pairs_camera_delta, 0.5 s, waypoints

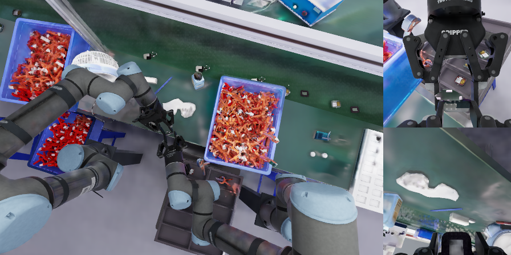R -98 38 863, -19 -71 68, -92 37 12, 48. L -108 16 843, 37 70 61, -92 36 14, 35. Camera 1008, 0 -15 -99

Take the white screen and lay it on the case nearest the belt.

R: position x=+0 y=-1 z=+0 rotation rx=+0.0 ry=-0.2 rz=+0.0 grip=-40 | L: position x=+0 y=+0 z=+0 grip=-35
